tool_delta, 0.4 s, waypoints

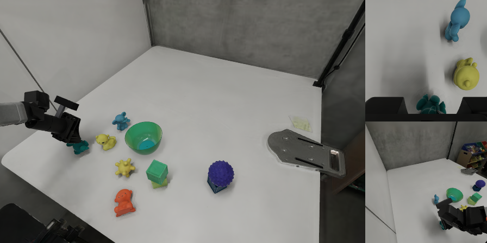R -452 588 474, 27 83 49, 88 -1 -48, 22. Camera 668, -2 72 69, 100 3 0

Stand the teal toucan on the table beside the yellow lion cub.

R484501505497499499490
